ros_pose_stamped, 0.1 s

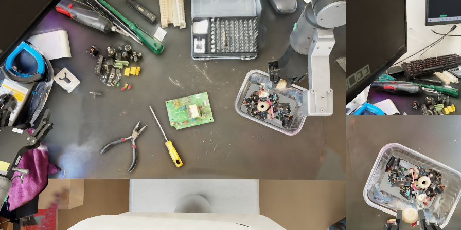R 337 -193 86, -26 8 -96, 1 100 8, 23. L 261 332 155, 93 -24 -27, -25 -97 -1, 70. Camera 152 -4 855, 15 6 -99, 1 -100 -6
right_pose: {position: {x: 0.3372, y: -0.1929, z: 0.0858}, orientation: {x: 0.001, y: -0.990, z: -0.038, w: 0.134}}
right_gripper: {position: 0.0226}
left_pose: {position: {x: 0.2613, y: 0.3316, z: 0.1549}, orientation: {x: 0.789, y: -0.106, z: 0.601, w: 0.071}}
left_gripper: {position: 0.0704}

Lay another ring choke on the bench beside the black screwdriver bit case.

right_pose: {position: {x: 0.3522, y: -0.1895, z: 0.1003}, orientation: {x: -0.030, y: -0.999, z: -0.013, w: 0.042}}
right_gripper: {position: 0.0152}
